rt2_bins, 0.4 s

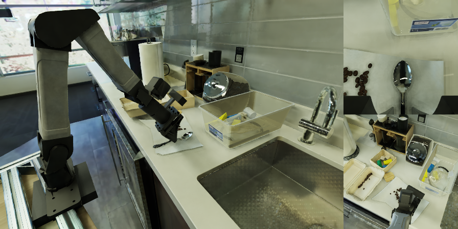R 378 31 21, 62 -15 -77, -22 -98 0, 29. Camera 73 -462 418, 47 76 -45, 83 -56 -6

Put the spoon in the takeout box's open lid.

0 129 128 132 128 126 129 255
